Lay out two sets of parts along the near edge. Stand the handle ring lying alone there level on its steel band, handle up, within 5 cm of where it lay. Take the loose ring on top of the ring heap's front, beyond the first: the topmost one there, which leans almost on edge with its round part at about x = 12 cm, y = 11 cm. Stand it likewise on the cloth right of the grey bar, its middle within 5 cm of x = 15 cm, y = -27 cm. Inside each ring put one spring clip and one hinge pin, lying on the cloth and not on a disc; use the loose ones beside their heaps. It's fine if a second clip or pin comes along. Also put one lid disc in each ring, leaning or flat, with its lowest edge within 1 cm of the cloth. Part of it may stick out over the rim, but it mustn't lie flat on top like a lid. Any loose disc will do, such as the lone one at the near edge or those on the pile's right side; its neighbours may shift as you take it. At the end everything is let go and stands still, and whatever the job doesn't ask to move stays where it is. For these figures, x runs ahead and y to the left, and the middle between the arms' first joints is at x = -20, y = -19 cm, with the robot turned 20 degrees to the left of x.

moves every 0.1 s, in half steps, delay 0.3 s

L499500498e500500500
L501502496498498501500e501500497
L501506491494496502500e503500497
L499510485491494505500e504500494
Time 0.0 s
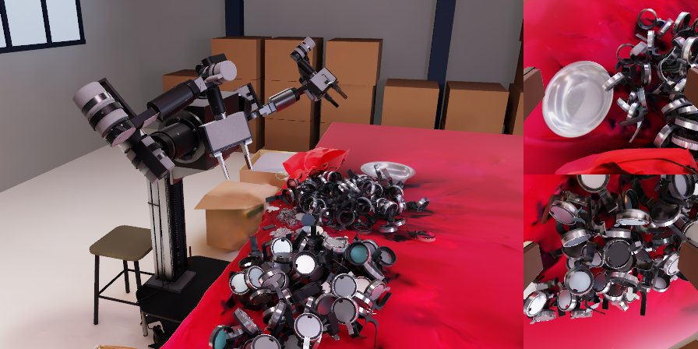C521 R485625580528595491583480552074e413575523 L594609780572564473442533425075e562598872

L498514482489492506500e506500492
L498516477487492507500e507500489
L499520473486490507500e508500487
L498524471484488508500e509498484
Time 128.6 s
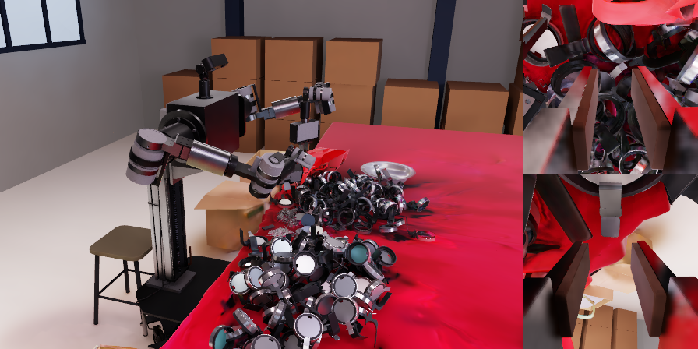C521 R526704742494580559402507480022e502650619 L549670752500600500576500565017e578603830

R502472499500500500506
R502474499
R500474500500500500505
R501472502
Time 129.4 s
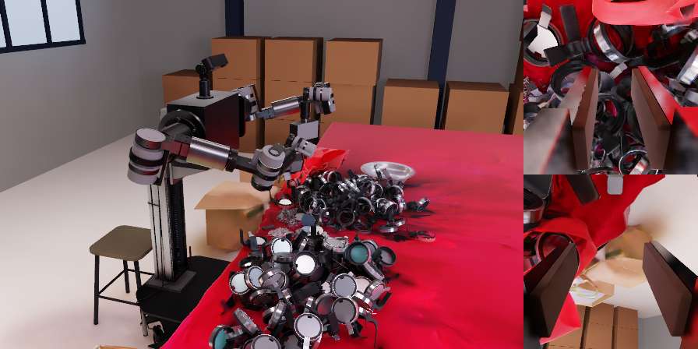C521 R526692742494580559402507480038e504643619 L549670752500600500576500565017e578603830

hold
hold
R498502477492494496500e504484494
R496506417474478486500e511450473
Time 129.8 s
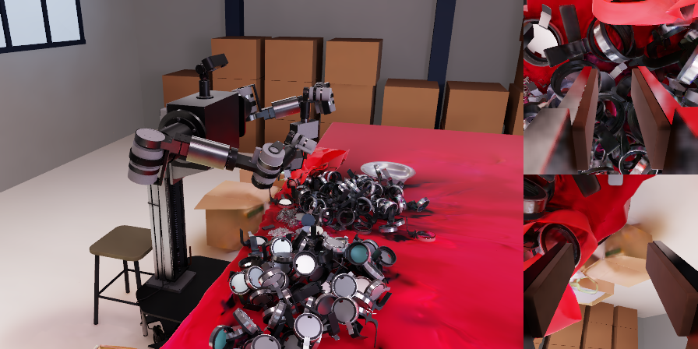C521 R526690742494580559402507480039e504641618 L549670752500600500576500565017e578603830

R499502348453462476500e514410450
R503488299439454473500e511382441
R506468284437456478500e502374440
R507456311446466485500e495390449
R505466382467480491500e493430469
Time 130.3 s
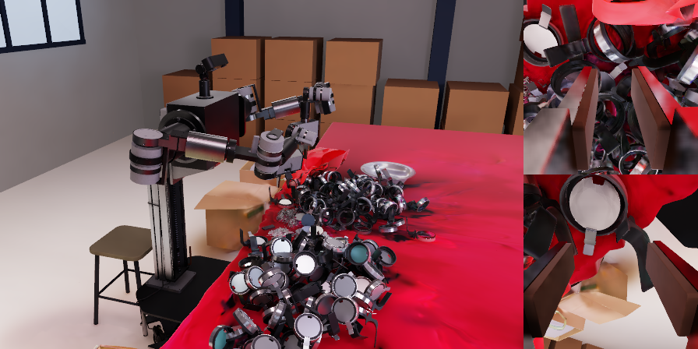C521 R525691717494594534410510457039e506629612 L549670752500600500576500565017e578603830

R502486457488494496500e496472489
R502498493
hold
hold
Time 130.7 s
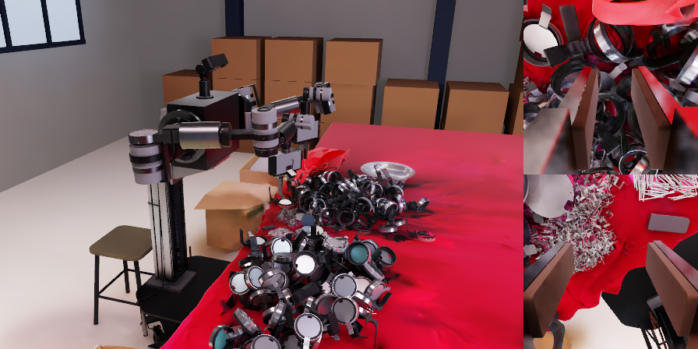C521 R525684684500600501423500436039e505609603 L549670752500600500576500565017e578603830

hold
hold
hold
hold
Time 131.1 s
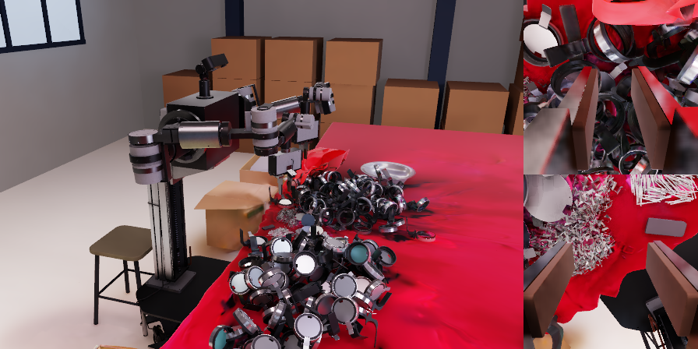C521 R525684684500600500423500436039e505608602 L549670752500600500576500565017e578603830

hold
hold
hold
hold
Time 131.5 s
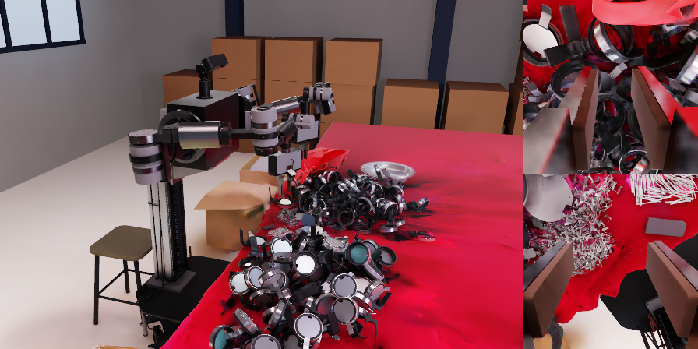C521 R525684684500600500423500436039e505608603 L549670752500600500576500565017e578603830

hold
hold
hold
hold
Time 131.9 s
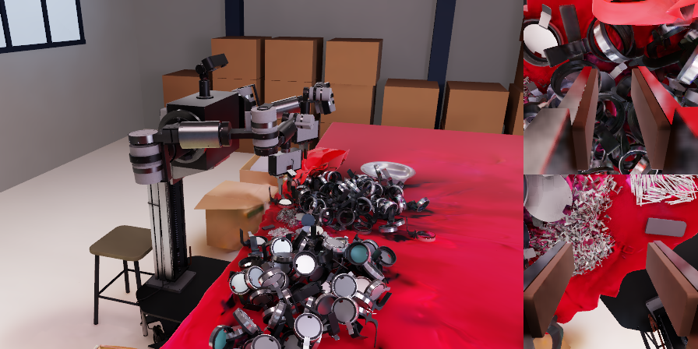C521 R525684684500600500423500436039e505608603 L549670752500600500576500565017e578603830

done
